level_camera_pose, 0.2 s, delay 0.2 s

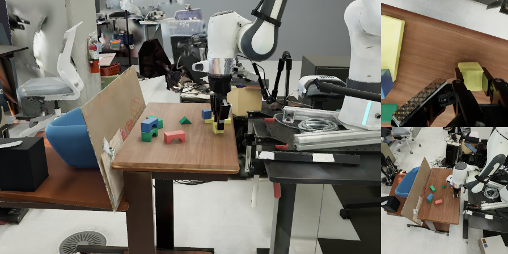R 93 396 1127, 0 100 0, 23 0 -97, 29. Camera 428, 0 34 94, 100 0 0
R523599532500600500523500403029

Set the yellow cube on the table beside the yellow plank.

R523600532500600500525500403000
